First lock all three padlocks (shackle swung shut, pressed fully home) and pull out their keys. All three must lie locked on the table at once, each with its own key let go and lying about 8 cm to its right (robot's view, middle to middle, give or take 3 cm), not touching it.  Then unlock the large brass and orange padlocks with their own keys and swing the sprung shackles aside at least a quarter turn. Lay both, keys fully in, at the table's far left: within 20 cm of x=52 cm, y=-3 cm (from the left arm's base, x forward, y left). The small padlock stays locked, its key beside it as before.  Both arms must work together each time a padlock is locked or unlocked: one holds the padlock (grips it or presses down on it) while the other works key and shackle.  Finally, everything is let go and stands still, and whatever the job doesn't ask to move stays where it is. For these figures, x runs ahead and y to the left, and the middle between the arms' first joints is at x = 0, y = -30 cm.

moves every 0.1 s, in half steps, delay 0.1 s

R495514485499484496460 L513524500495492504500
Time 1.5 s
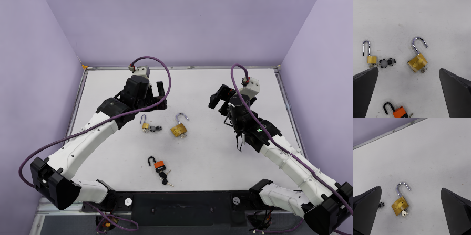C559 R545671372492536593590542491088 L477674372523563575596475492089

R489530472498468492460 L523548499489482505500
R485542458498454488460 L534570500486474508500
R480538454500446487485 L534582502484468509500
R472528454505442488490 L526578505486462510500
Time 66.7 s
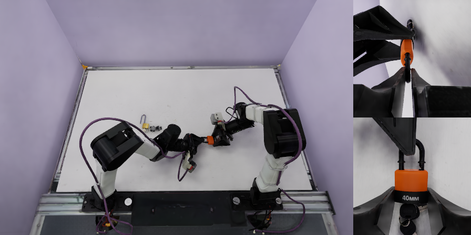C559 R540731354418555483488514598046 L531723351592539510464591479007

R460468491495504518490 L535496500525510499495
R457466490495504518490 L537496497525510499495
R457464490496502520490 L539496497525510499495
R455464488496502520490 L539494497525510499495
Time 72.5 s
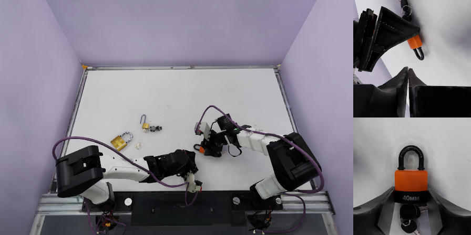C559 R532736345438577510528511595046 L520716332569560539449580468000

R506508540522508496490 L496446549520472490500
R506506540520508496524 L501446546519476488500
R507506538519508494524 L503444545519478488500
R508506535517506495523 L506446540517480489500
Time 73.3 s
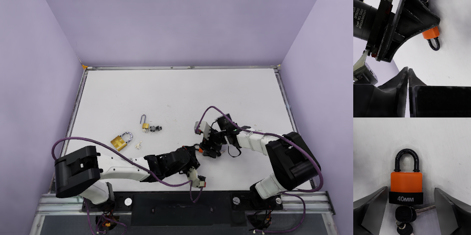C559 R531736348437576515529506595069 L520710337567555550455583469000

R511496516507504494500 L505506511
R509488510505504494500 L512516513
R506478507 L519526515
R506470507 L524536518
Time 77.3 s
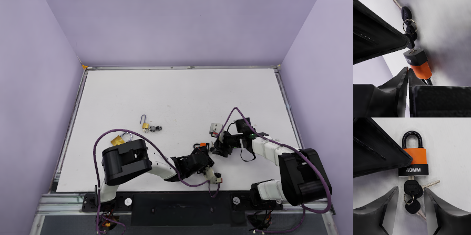C559 R540731345425565516524504597039 L534728345560554558458584466000

R493504506501492496500 L491520498499490498500
R494504508503494495500 L490520495499492498500
R497506509 L488526493499494498500
R495502510 L485526492
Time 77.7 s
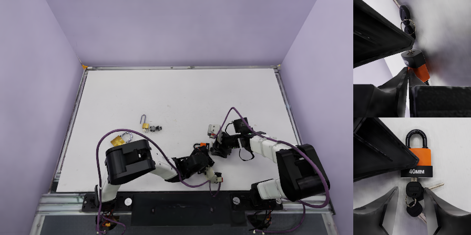C559 R539733344426566513522505598039 L534729346560552561460585465000

R495498512 L483526493497496503500
R495496512 L480526489495496506500
R495496510 L480526489495496506500
R495496510 L480526487495496506500
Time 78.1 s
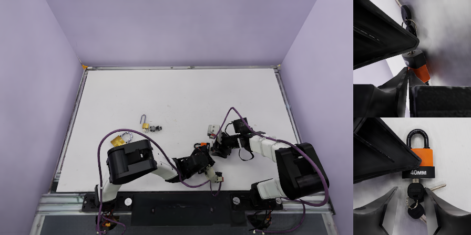C559 R539733344426566513521505598039 L535729346560551562462586466000

R495496510 L480526489495496506500
R495496510 L480524489495496506500
R495494510 L483524491496498507500
R497494509 L483524493494498508500
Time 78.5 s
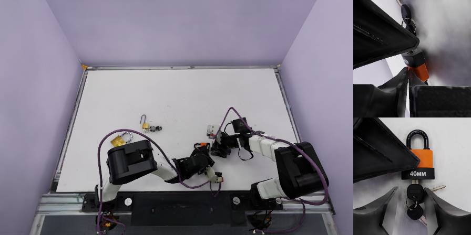C559 R539734344427567512520504598039 L534729346560550562464587466000

R499496504 L486524494495500510500
L486524496495500510500
L486522496495500510500
L486522496497500509500
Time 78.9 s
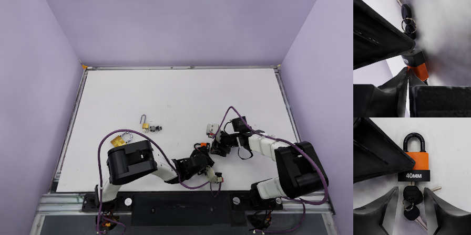C559 R539733345427567513520502598039 L534729346560549563465587465000

R501502498498502501461 L486522496497500509500
R501500498498502501461 L486520496497500509500
R501502498498502501473 L486520496497500509500
R501502498498502501477 L488520495497500509500
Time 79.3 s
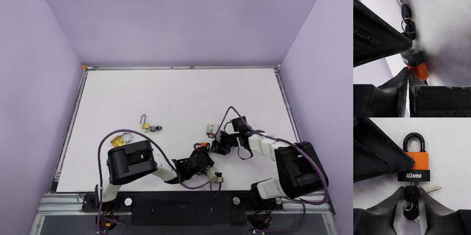C559 R539733346427567513520502598023 L534729346560549563465587465000

R501500498498502501477 L488520495497500509500
R501500498498500501477 L488520495497500509500
R505502494 L480528496497500509500
R510502491498498501490 L475536495497500509500
R519502486 L474536495497500509500
R524500482496494501490 L475538495495500510500
R532500480 L482536495495502512500
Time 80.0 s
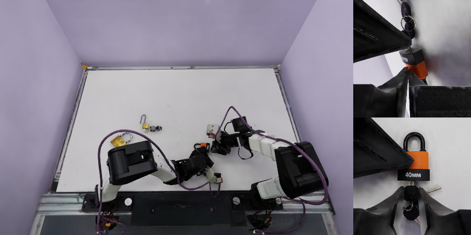C559 R539733345426566513519502598023 L533729345561548563466588466000

R537500476 L484534494496502514500
R537500478 L488530495494502514500
R538498480498498499490 L491526497494502514500
R531498484 L494522495494502514500
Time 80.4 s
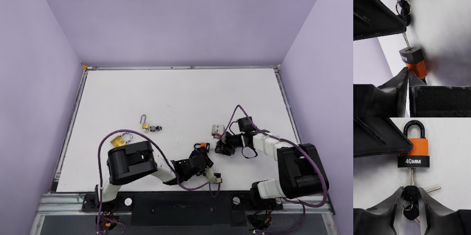C559 R544733345426566512519503598023 L533729345561548563467588466000

R522496489499500498490 L497518497495502512500
R512496490 L504500499497502509500
R506496492 L508484500497502505500
R505496494 L513474500499502502500
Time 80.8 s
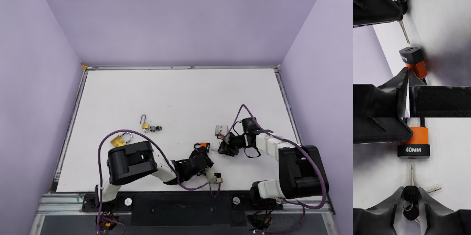C559 R547733344427567513520503598023 L533729345560548564466587466000

R503496495 L513474500
R503496495 L510468499
R503496495 L508460498
R503496497 L508454498
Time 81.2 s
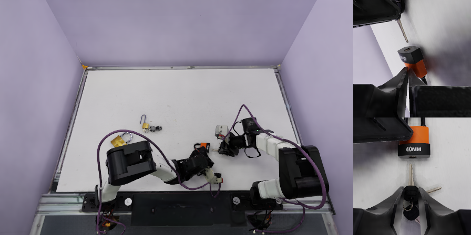C559 R547733344427567512520503598023 L533729345558551563462586465000

R501496498 L510448499502502493500
L513440500503504491500
L515434502505504488500
L518428503506504486500
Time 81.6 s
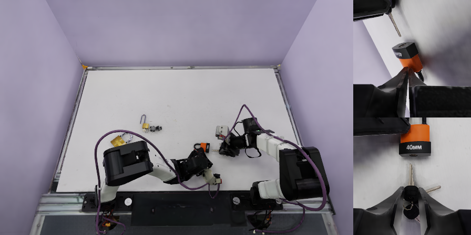C559 R548732343427567512520503598023 L531730344556556562458583462000

L525424505507502483500
L529422508510502478500
L534422511510502476500
L537420512512502476500
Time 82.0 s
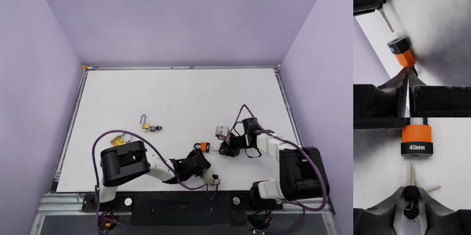C559 R548732343427567512520503598023 L529731343553559561455580461000

L537420512511504474500
L537420512511504474500
L537424512512504476500
L534438509510504478500
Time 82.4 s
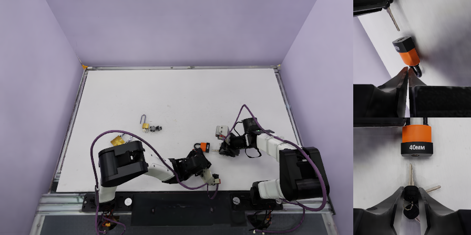C559 R548732343427567512520503598023 L529727343555557561458582461000

L528460508508502485500
L519478507506502492500
L512486505
L507496502
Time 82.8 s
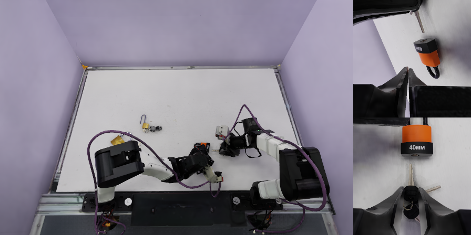C559 R548732343427567512520503598023 L533721344560550562464586465000

hold
L500506500
L498506501
L498508499
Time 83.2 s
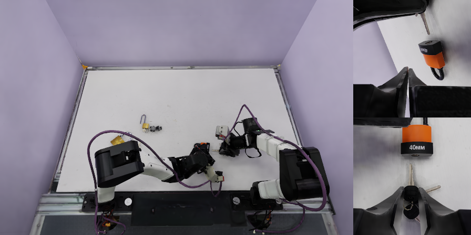C559 R548732343427567512520503598023 L533720344561549562465587466000

L498508499
L498508499
L496508501
L498508501
L498508499
L498508499
L498506499
L498508499
L498506499
L498506499
L498504501
L498504501
L498504501
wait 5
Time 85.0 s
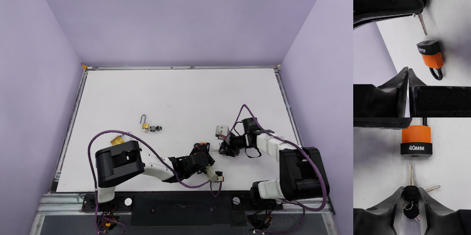C559 R548732343427567513519503598023 L533721344560550562464587466000

R511502509501500504490 L481498508493486492540
R520504519502498508490 L461498518487474483540
R529506527503496511490 L445496525480462477536
R532512524502494512490 L428494532477454473505
R519510507500492508490 L417488537477448471500
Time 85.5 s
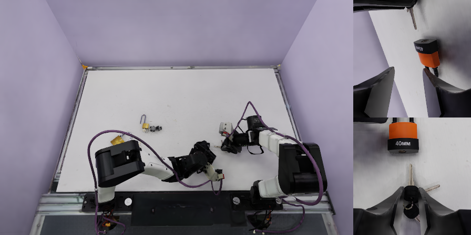C559 R551732348425564516521501598023 L531722345558551564471586458041

R507508494500490506490 L415480536476448470500
R495506485499492502490 L417480535478446467500
R493506483497492503490 L416486532476446470500
R495508483494496502514 L413492530476446470500
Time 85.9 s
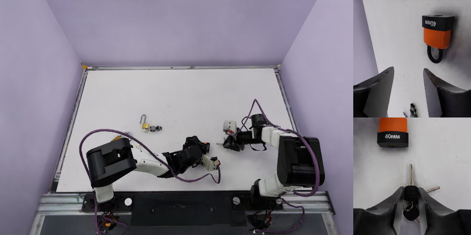C559 R554732351423561517520498598023 L521720351549551570493583444042

R497508482492496502514 L412494528477448471500
R497508484492498500514 L411496529477448471500
R498508486494498500500 L412496528477448471500
R512482490 L414498528476446470500
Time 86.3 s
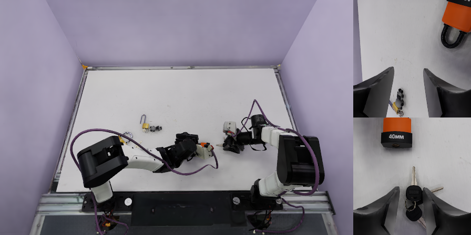C559 R553733349422561514518500598036 L511720356540554574518575436042

R522458491 L413500524475448472500
R523460493 L413500524475448472500
R516466497 L415500521475448472500
R506484492 L420500520477448471500
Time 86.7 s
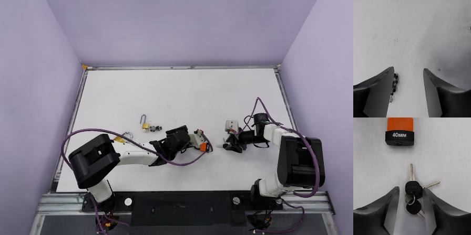C559 R555729349422561513518501598037 L500720361528558576542564435042

R502492493 L424500519476450470500
R502492499 L429498519476452468500
R502492501 L432494523478452467500
R502492506 L436490523478452467500
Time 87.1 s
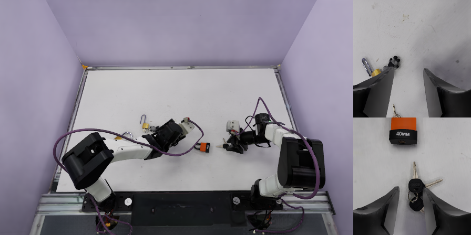C559 R556729347422561512517503598037 L488722365517565574564550442042

R502492506 L442490524480454466500
R501496504 L442490524480454466500
L442492522480454466500
L439492520480454466500
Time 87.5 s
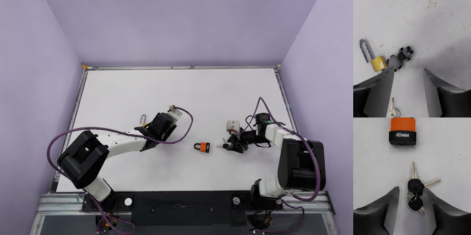C559 R556728348422561513517501598037 L478723369509571570582535454042

L442490522480454466500
L447490518480456468500
L455490516481462472500
L464494511484468475500
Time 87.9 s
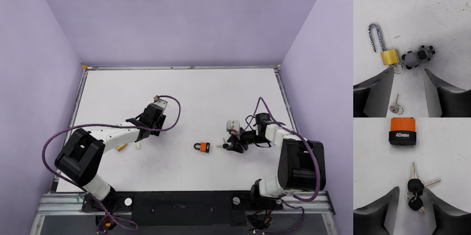C559 R556728348422561513517501598037 L468724373504577564594519472042

L476498503489478483500
L479502500490482486500
L481502499490484488500
L478500504491484490500
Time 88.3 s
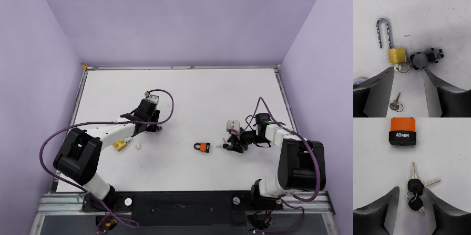C559 R556728348422561513517501598037 L464723374503580560598509482042

L478500509491484490500
L479502506491484490500
L478504504491486490500
L480504504491488492500
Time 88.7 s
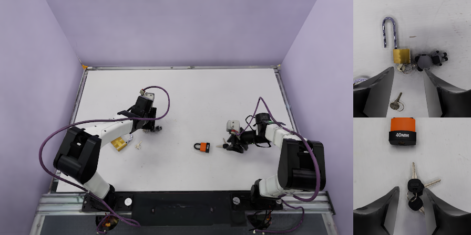C559 R556728348422561513517501598037 L462723375503582557599504489042

L486502502494492495500
L492502500497494497500
L495500497
L496500499
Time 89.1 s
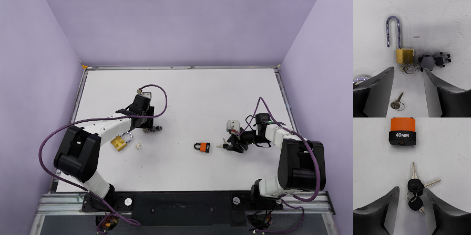C559 R556728348422561513517501598037 L460724375503583555600502492042

L496500499
L494500500
L496500499
L496500499
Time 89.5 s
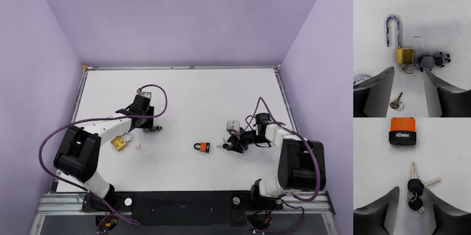C559 R556728348422561513517501598037 L460724375503583555600501493042

hold
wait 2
L497512518500504500500
L495524533500506500500
L496524535501506502500
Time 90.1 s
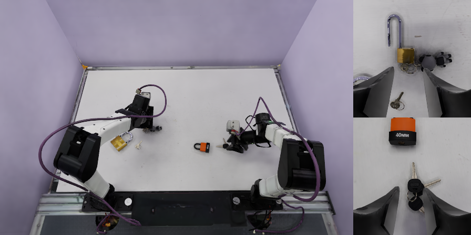C559 R556728348422561513517501598037 L459725376503584554600501494042

L501526537504508501500
L508520535508510500500
L511514536510510499500
L509516529510508499500
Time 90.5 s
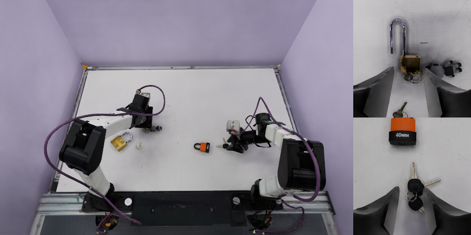C559 R556728348422561513517501598037 L458730378502586551600501494042

L507514523508508500500
L508512519510508499500
L506516513508506500500
L502516501506506500500
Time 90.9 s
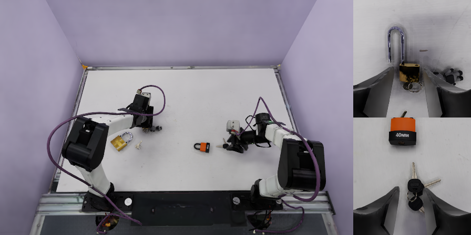C559 R556728348422561513517501598037 L459732381503585553600501493042

L499518490502506501500
L497516484501506502500
L498512488502506501500
L500506494504506501500
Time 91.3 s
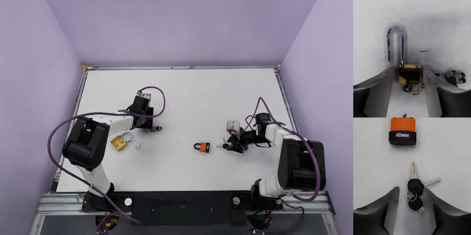C559 R556728348422561513517501598037 L458734380503585553600501493042

L501504496504506501500
L501500498504506501500
L502500499504506501500
L502498499504504501500
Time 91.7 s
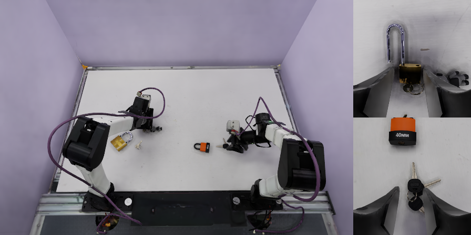C559 R556728348422561513517501598037 L458735380503584554600501492042

hold
hold
hold
hold
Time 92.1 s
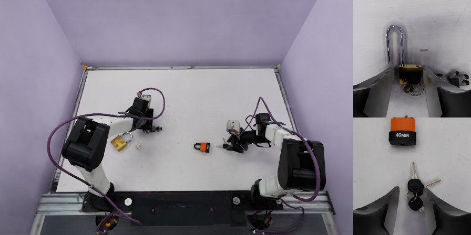C559 R556728348422561513517501598037 L458735380504583555600501491042

hold
L501498498498500501460
L501500498498500501460
L499500498498500501471
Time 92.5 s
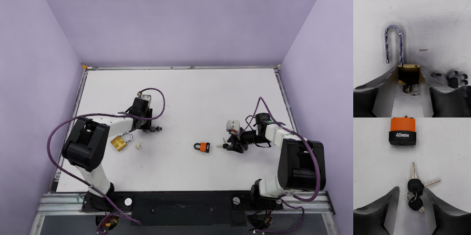C559 R556728348422561513517501598037 L458735380505583555600501490030

L499500498498500501472
L499500498498500501472
L499500498498500501472
R502484499 L506474492499510498490
R504466499 L512450486501520498490
R490458501502500501500 L523446479505534494490
